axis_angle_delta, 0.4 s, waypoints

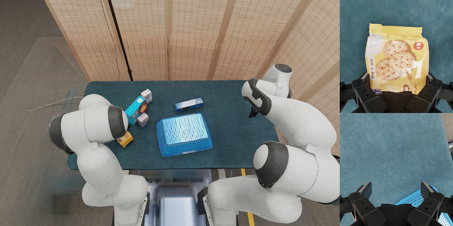R 436 -427 271, 0 0 -100, -93 37 0, 85. L 379 353 28, 0 0 -100, 71 -71 0, 81. Camera -102 34 1125, 52 0 -86, 1 -100 0

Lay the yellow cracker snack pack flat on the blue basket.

right position: 0.0 0.0 0.0; rotation: -0.44 -0.90 0.04 0.1; gripper: 8.5
left position: 0.1 0.0 1.3; rotation: -0.91 -0.41 0.03 0.1; gripper: 7.2
